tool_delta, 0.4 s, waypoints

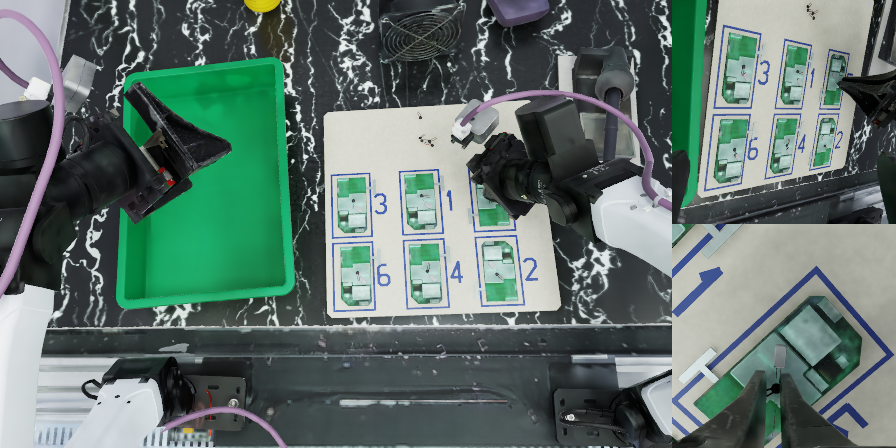R 155 814 300, -44 80 40, 65 -2 76, 5. L -207 593 263, 44 61 66, 71 -68 16, 87. Camera 850, -8 95 30, 100 8 0

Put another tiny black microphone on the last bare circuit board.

R492498505502496501496 L500500500500500500501
